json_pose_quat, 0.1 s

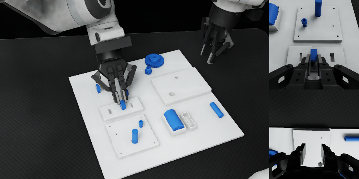R 573 -251 120, -5 16 -99, -95 -31 0, 28. L 495 3 40, -61 -20 -77, -32 95 0, 11. Camera -119 -2 700, 70 -4 -72, -5 -100 0
{"right": {"position": [0.573, -0.251, 0.120], "rotation": [0.050, -0.807, 0.585, 0.070], "gripper": 0.028}, "left": {"position": [0.495, 0.003, 0.040], "rotation": [0.337, 0.151, -0.928, 0.053], "gripper": 0.011}}

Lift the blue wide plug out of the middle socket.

{"right": {"position": [0.572, -0.251, 0.120], "rotation": [0.049, -0.806, 0.585, 0.070]}, "left": {"position": [0.494, 0.003, 0.056], "rotation": [0.338, 0.150, -0.928, 0.054], "gripper": 0.000}}
